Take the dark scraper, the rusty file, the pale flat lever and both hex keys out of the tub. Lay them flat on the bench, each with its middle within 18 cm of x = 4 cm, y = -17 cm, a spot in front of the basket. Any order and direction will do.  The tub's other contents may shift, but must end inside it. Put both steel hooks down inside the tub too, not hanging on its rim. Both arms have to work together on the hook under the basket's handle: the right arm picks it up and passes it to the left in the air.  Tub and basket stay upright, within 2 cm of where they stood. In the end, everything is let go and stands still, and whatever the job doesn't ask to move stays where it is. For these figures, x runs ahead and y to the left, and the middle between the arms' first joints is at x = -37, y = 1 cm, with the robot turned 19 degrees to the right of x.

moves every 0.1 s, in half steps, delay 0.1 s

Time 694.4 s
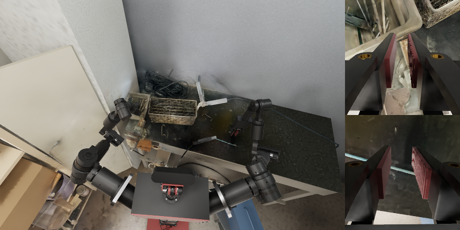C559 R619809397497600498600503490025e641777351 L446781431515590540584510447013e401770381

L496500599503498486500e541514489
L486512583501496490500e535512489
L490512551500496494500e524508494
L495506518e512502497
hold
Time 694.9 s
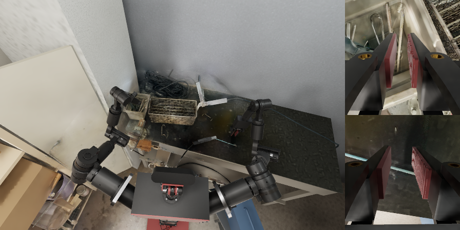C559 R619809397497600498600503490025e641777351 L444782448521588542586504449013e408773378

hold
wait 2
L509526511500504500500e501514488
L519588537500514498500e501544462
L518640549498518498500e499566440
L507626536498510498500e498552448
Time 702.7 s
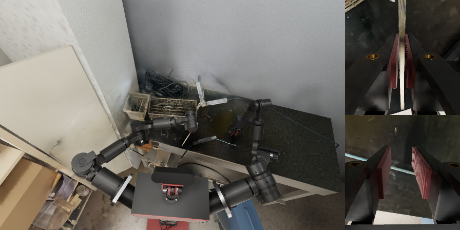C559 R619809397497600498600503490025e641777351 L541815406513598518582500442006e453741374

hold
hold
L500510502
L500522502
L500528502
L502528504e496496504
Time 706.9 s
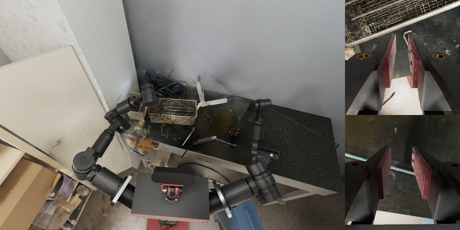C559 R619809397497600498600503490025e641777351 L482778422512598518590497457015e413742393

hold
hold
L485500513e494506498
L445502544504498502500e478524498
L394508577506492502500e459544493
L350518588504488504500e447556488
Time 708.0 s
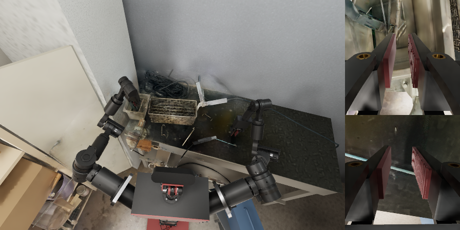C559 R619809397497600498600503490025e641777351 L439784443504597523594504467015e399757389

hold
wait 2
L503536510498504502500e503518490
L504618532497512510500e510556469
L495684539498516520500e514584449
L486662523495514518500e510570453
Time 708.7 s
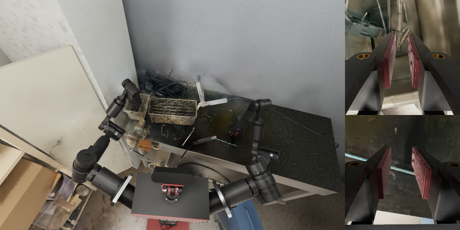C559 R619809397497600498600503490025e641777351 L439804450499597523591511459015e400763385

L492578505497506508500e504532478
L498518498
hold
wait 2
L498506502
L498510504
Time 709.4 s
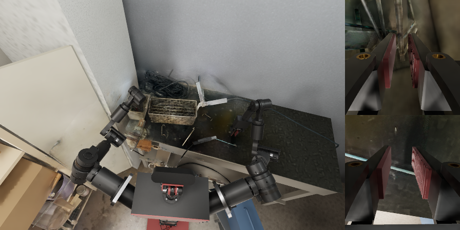C559 R619809397497600498600503490025e641777351 L438814450496598521589514456015e401770380

L498514504
L498518502
L498518502
L498516502
L498514502
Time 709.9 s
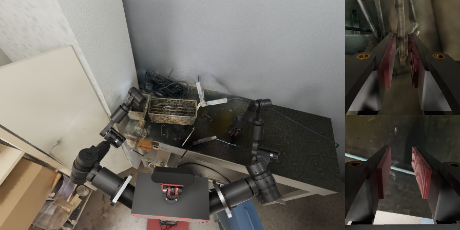C559 R619809397497600498600503490025e641777351 L438818452496598521589513457015e400771380

L498512502
L500510502
L500508500
L500504500500500502491
L500502500500500502491
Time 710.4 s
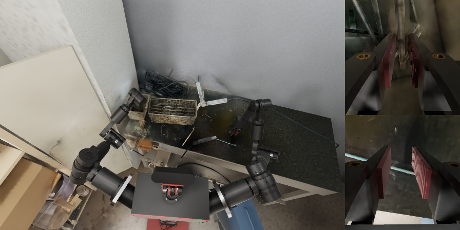C559 R619809397497600498600503490025e641777351 L438820452495598521589514457010e400772379

hold
hold
hold
hold
L500488500500502500493
L502476500500502500493
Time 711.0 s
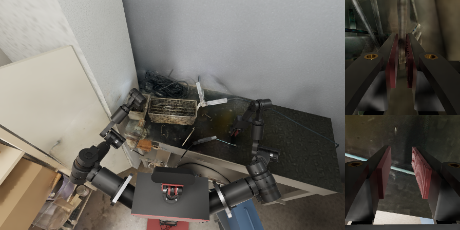C559 R619809397497600498600503490025e641777351 L438820452495598521589515456008e400772379

L504482500500500500493
L504482500
L502476498500502498493
L502482500
L502480500
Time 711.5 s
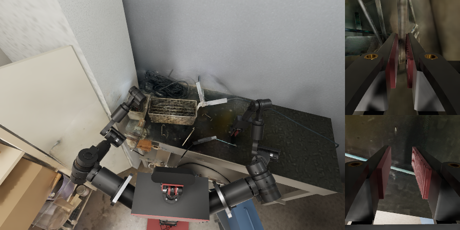C559 R619809397497600498600503490025e641777351 L438815452495598522588514455008e401770381

L504474500
L502482500
L502480500500502500493
L502474500
L502482502
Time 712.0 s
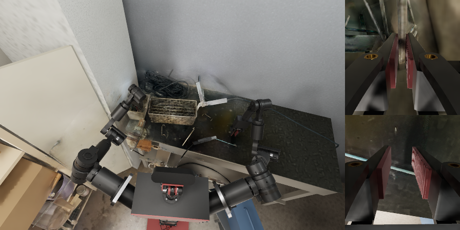C559 R619809397497600498600503490025e641777351 L439809451495598521588514454008e402767382

L502494500
hold
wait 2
L506480500e502490506
L525428492500502496493e514460525
L543370483497504490493e527426540
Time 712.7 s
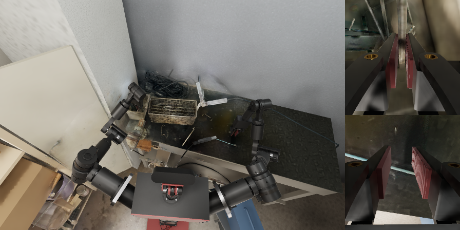C559 R619809397497600498600503490025e641777351 L441802450497598520588513454008e404762385

L544338474497506490493e532402548
L534348471499506492493e529406538
L520394478500504496493e518434523
L509454491e507470510
L502488500
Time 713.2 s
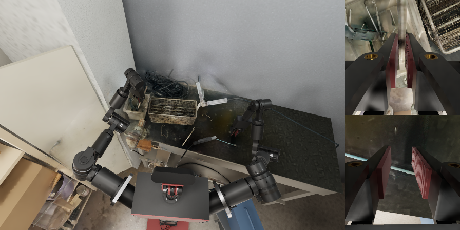C559 R619809397497600498600503490025e641777351 L449773444503598519587507450008e410745393

hold
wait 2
L537510485496504498493e516500499
L628532446488514499493e563490491
L722556386478522504493e619476477
L758570331473524508493e651464460
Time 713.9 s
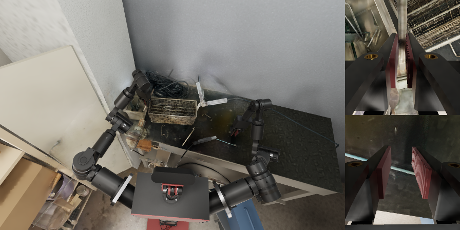C559 R619809397497600498600503490025e641777351 L472780433504599510583502445008e421742390

L737574303473520512493e654462442
L678560319479512514493e630464438
L603536380489506511493e583474453
L542514445496504504493e534490479
L507502489
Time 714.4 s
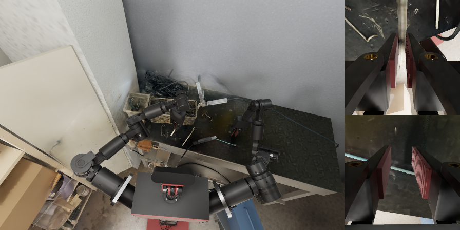C559 R619809397497600498600503490025e641777351 L511792397495600494577500437008e447736380

hold
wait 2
L512534497e502512496
L529612492e503536486
L535672485498502502493e504554478
L521646486e504544480
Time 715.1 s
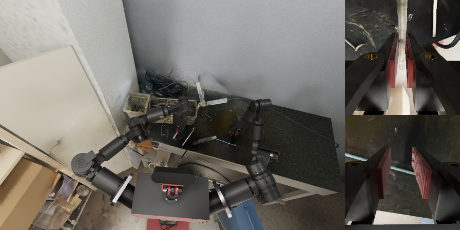C559 R619809397497600498600503490025e641777351 L517811396496600494577499436008e448740378

L505570492e503522488
L498514498
hold
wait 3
L498512500
L498520500500502502493
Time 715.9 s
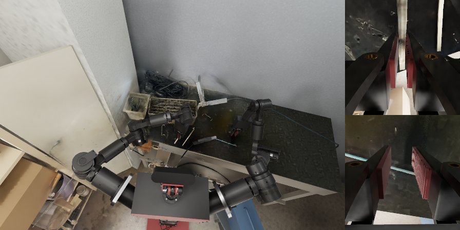C559 R619809397497600498600503490025e641777351 L517821395495600493577500436008e449744376

L498516500
L502514502
L502518504e494490506
L502518502e495488508
L500514506
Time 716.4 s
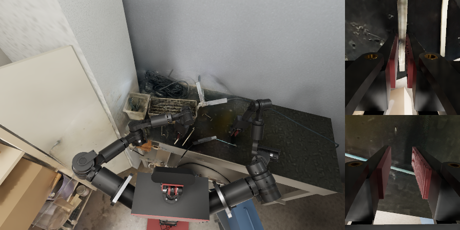C559 R619809397497600498600503490025e641777351 L518825395494600494576500435008e449744376

L500514504
L500508502
L500504500500500500518
L500502500500500500518
L500502500500500500516e496494506
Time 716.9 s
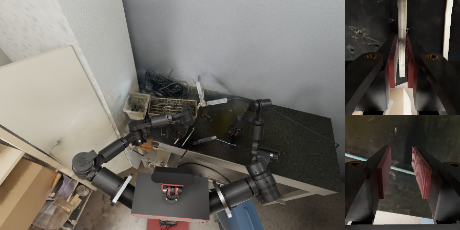C559 R619809397497600498600503490025e641777351 L518827396494600493577500436020e449744376

L500500500500500500505
hold
hold
hold
L500488500
L500476500
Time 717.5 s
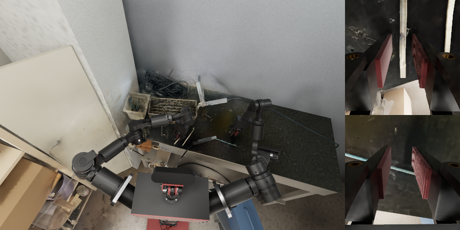C559 R619809397497600498600503490025e641777351 L518827396494600494576501435024e449743376

L500472500
L500472500
L500480500
L500492500e495482508
Le495486508
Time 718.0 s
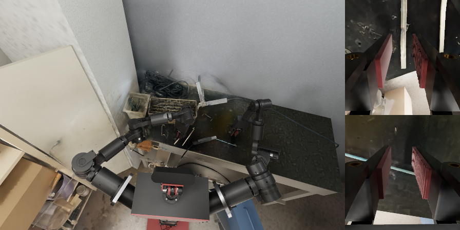C559 R619809397497600498600503490025e641777351 L518821395494600493576500435024e449740377

hold
hold
hold
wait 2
L494502500500498500500e494506502
L480506498500490502500e481524508
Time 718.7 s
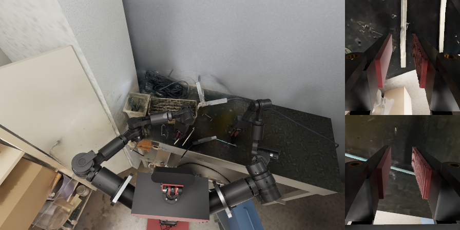C559 R619809397497600498600503490025e641777351 L518821396494600493577500436024e446741379

L458508499502478502500e463548511
L440506509506468500500e445568512
L428502524508458497500e434578507
L419494540510450495500e428582500
L410490551511444493500e427580494
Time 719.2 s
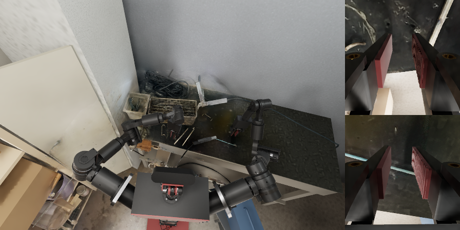C559 R619809397497600498600503490025e641777351 L502821400496600498594503466024e434755380

L408488553511442491500e431570489
L417490545510452493500e443556488
L446496528506470496500e465532491
L479500510502488498500e486514495
L496500502
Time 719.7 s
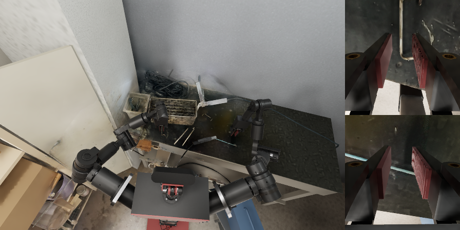C559 R619809397497600498600503490025e641777351 L485819410501600505600499502024e422767378

hold
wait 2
L500512496
L500524494
L499528492500502500500
L500518496
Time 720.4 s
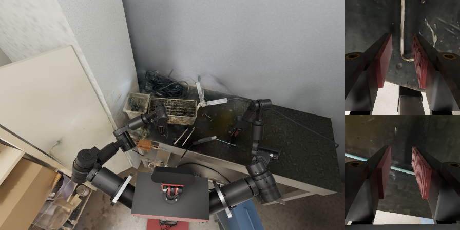C559 R619809397497600498600503490025e641777351 L485822409501600505600499502024e421769377

L498518498
L498522500e484502503
L500516498e486498505
L498512500
L500516500
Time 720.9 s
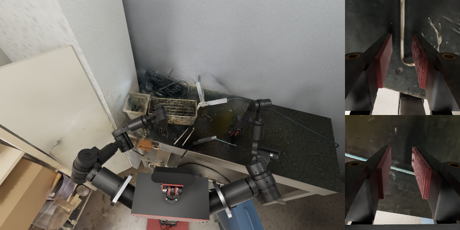C559 R619809397497600498600503490025e641777351 L485826409501600505600499501024e419770377

L500514500
L498512500
L498506500500500500482
L500502500500500500482
L500504500500500500488
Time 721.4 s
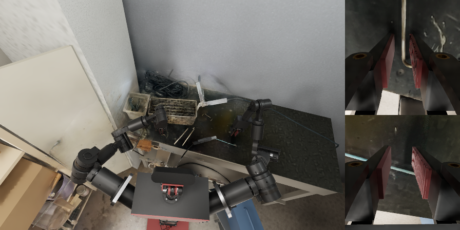C559 R619809397497600498600503490025e641777351 L485828409501600505600499501002e418771377

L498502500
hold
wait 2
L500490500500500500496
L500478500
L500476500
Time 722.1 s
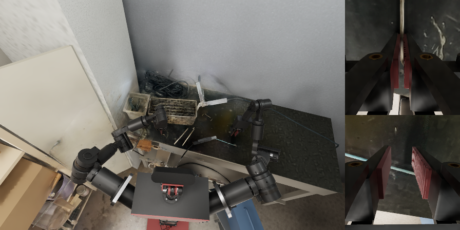C559 R619809397497600498600503490025e641777351 L485826409500600505600500501004e419770377

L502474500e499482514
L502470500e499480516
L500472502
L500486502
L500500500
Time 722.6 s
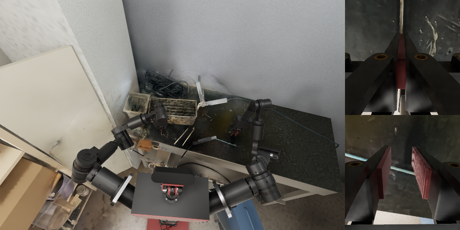C559 R619809397497600498600503490025e641777351 L485820409501600506600499501000e419767379

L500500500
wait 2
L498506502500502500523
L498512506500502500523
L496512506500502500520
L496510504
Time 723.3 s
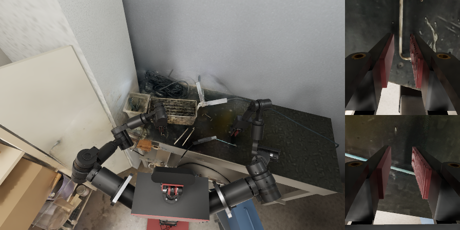C559 R619809397497600498600503490025e641777351 L485822410501600505600499500022e418767379

L498510502
L500510500
L500510500
L500510500
L500508500
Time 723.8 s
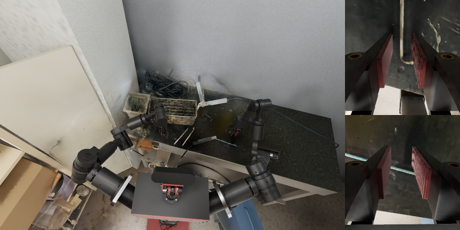C559 R619809397497600498600503490025e641777351 L485824410501600505600499500022e418768379

L500506500
L500506500
L500506500
L500506500
L500506500
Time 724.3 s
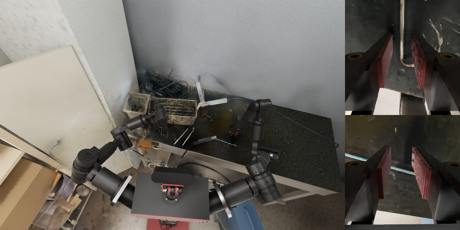C559 R619809397497600498600503490025e641777351 L485826410501600505600499500022e417769378

L498506500
L500504500
L500504500
L500504500
L500504500
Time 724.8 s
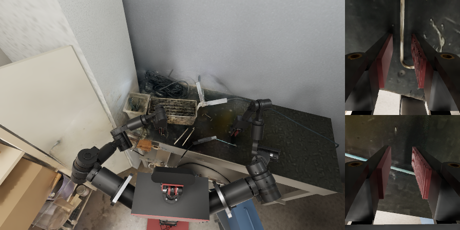C559 R619809397497600498600503490025e641777351 L485827410501600505600499500022e417769378

L500504500e492496505
L500506500
L498504502
L500504500
hold
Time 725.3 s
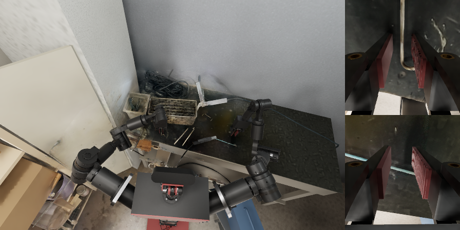C559 R619809397497600498600503490025e641777351 L485828410501600505600499499022e416769379

L500502500500500500484
L500502500500500500483
L502500500500500500490
hold
hold
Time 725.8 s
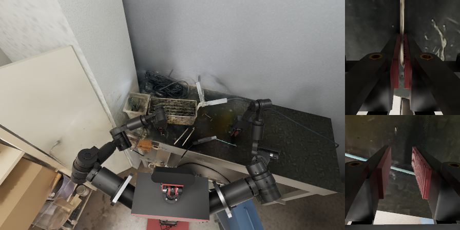C559 R619809397497600498600503490025e641777351 L485828410501600506600499499004e416769379

hold
L500500500500500500496
L500500500
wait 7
L500488500
L500476500
L500476500
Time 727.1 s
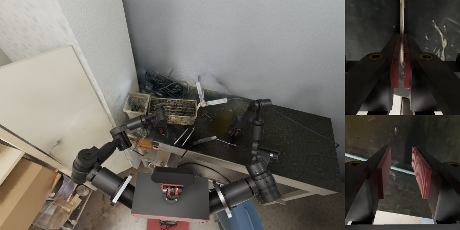C559 R619809397497600498600503490025e641777351 L484826410500600506600500499004e417768379

L500474500
L500472500
L502474502
L502486502
L500496502
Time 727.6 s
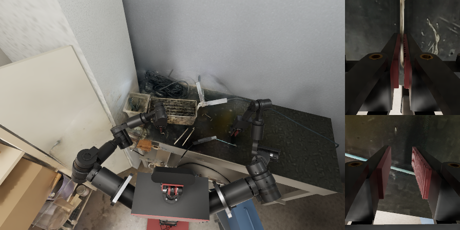C559 R619809397497600498600503490025e641777351 L485820410500600506600500499004e418765381

hold
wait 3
L500476496500504498497e504496502
L497420486500512496497e517482509
L490364477502520496497e531466516
L480340471506524496497e539456517
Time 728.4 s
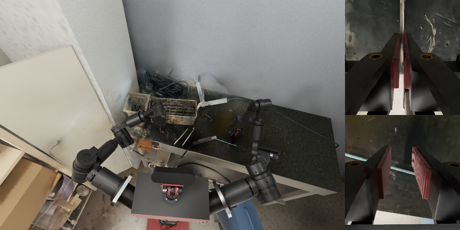C559 R619809397497600498600503490025e641777351 L483805407502600506600498492004e420762382

L474358476508524495497e535458513
L479406486506516496497e523472508
L494460494502506498497e510488503
L500492498
hold
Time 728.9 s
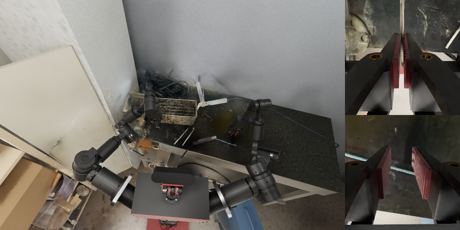C559 R619809397497600498600503490025e641777351 L479784404506599509598496480004e425756385

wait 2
L493498515500498498497e494500502
L474490550502494494497e479500508
L445482595503486492497e463496515
L416478627505480490497e449494520
L391478639505478490497e441494521
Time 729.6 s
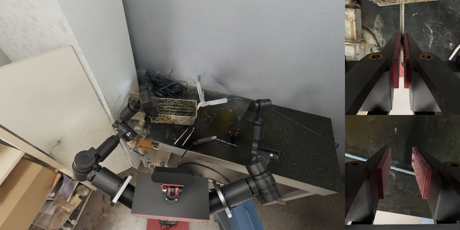C559 R619809397497600498600503490025e641777351 L469781421510599512599492485004e420755387

L372482634505478492497e439492519
L370486612506480496497e445492516
L388492581504484498497e457494511
L427496546502490498497e472496506
L469498518500494498497e488500503
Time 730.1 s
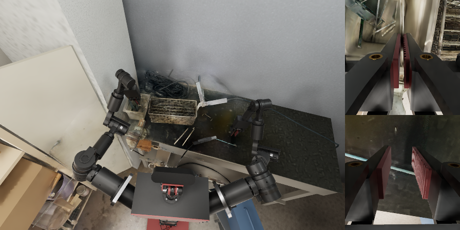C559 R619809397497600498600503490025e641777351 L440778446512598517599488499004e408754390

L492500505
hold
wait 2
L508548505498504498497e501528488
L517658513492512497497e501586456
L510746503486516497497e498624426
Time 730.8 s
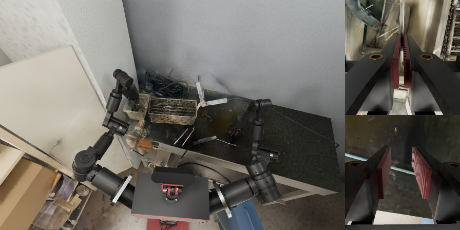C559 R619809397497600498600503490025e641777351 L442791449515598515599486494004e407759387

L497716488486512499497e497602430
L495604484492502501497e497546464
L498524494
hold
hold
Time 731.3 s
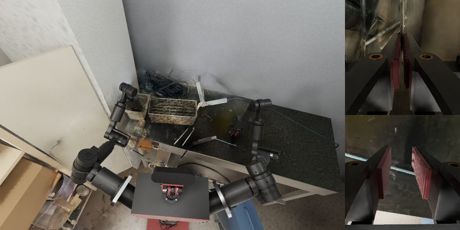C559 R619809397497600498600503490025e641777351 L441819447516598508598485491004e407774378

hold
L500510500
L500518500
L500520498
L500516498
L500514500
L500516500
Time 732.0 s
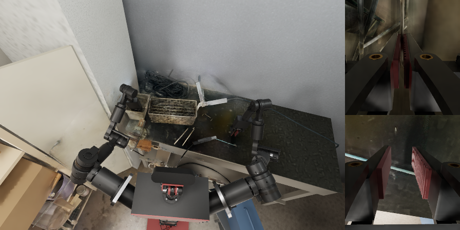C559 R619809397497600498600503490025e641777351 L441823448516598509598485491004e406776377

L500514498
L500506498500502500526
L500502500500502500526
L500500500500500500521
L500500500500500500505
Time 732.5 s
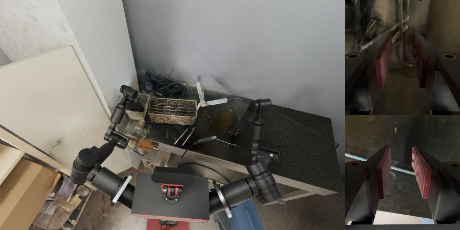C559 R619809397497600498600503490025e641777351 L441824448516598508598485490028e406776376

hold
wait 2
L500488500
L500476500
L500472502
L500470502
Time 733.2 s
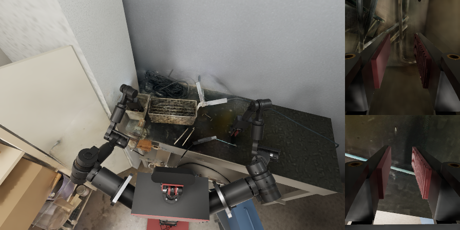C559 R619809397497600498600503490025e641777351 L441821448516598508598485490028e406775377

L500478502
L500490502
hold
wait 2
L494472500503490508500e515490507
L482418501510470523500e539472515
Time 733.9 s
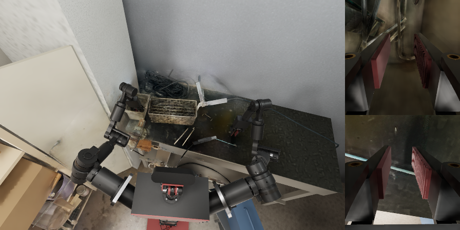C559 R619809397497600498600503490025e641777351 L440816448513599509599487494028e408773379

L484402501516468525500e545466516
L496446500511486513500e525482508
L502488500
hold
hold
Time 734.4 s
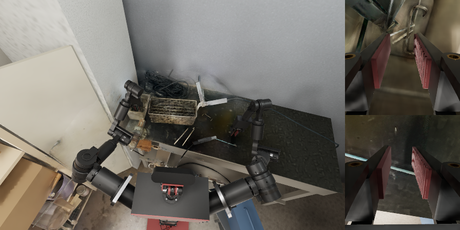C559 R619809397497600498600503490025e641777351 L439804448500598517600498507028e414770380

hold
L496502502500494502500e502502498
L489508511507478508500e509508491
L479514518517460513500e519520480
L471512520525448516500e528528470
L471504520531444518500e531528465
L477494518535446515500e531528463
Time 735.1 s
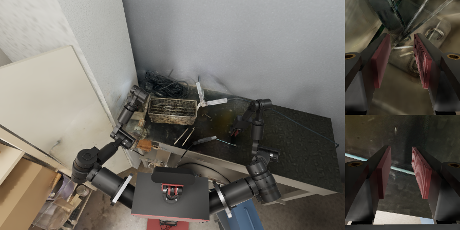C559 R619809397497600498600503490025e641777351 L432806452480593530588504547028e418774376

L483486513535454511500e529526466
L489482509531464508500e524522470
L494486502520480504500e513514481
L500494500508494503500e505506490
hold
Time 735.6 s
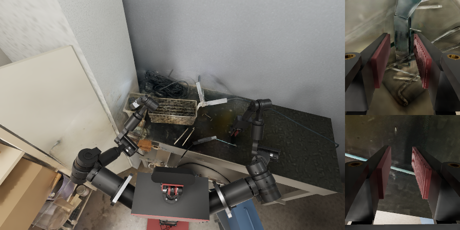C559 R619809397497600498600503490025e641777351 L429803455465583543572495569028e423778369

hold
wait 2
L498504504
L495508508
L493512509
L493516509e474502506
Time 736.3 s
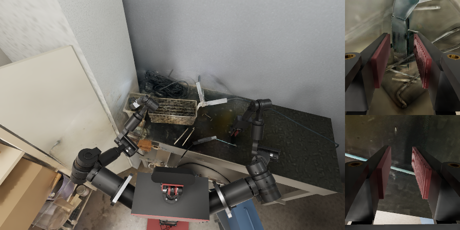C559 R619809397497600498600503490025e641777351 L429803456464583543572495569028e422778369

L492516507e471500508
L489512507
L492510507
L494510504
L496510504
